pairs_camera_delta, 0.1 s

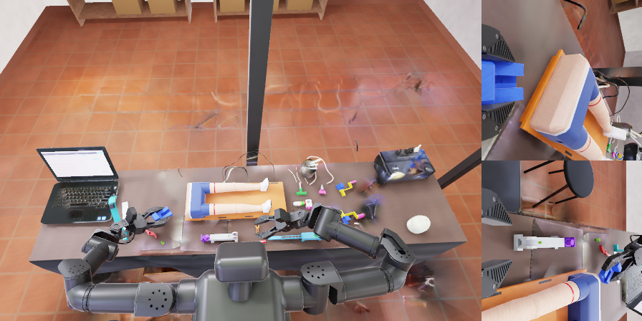R 77 323 1220, -76 38 53, -5 -84 54, 46. L -391 275 1341, 67 -19 72, 63 65 -42, 52. Camera 1339, 0 -54 -84

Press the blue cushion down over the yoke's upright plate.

R: position x=+0 y=+0 z=+0 grip=+1 | L: position x=-2 y=+0 z=-4 rotation rx=+0.2 ry=+0.1 rz=+0.0 grip=-11
